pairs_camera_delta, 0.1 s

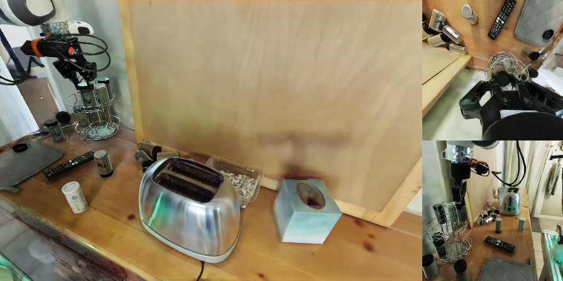R -460 -196 748, -3 72 69, -99 -10 6, 45. Camera 536, 5 -82 -57

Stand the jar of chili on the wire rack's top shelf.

position x=-1 y=+7 z=+6 rotation rx=-0.1 ry=-0.1 rz=+0.0 grip=-40
